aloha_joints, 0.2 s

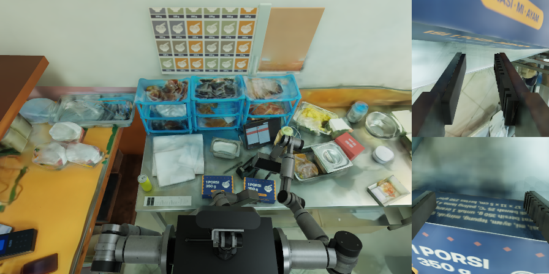R joints 150 -101 -57 -45 -22 116 -4, 441 -228 34, -26 26 -93, -14 -96 -23, 65. L joints -90 -122 149 -80 0 64 -65, 305 -202 35, 14 -71 -69, 8 -69 72, 21. Camera -116 42 1284, 56 3 -83, 3 -100 -1
[-1.571, -2.124, 2.608, -1.401, -0.001, 1.122, -1.138, 0.23, 2.626, -1.766, -0.991, -0.782, -0.385, 2.021, -0.076, 0.70]

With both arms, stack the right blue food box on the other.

[-1.576, -2.122, 2.606, -1.398, -0.004, 1.116, -1.131, 0.24, 2.624, -1.764, -0.990, -0.783, -0.383, 2.028, -0.083, 0.70]
